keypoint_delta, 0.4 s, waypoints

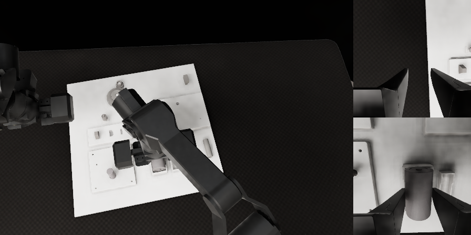R -45 732 237, -2 100 6, 98 0 20, 28. L -316 653 306, -4 97 26, 99 0 14, 28. Camera 778, 1 90 43, 100 -1 0

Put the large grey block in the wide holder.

R500508500510500502490500498 L500501500496499499504499501
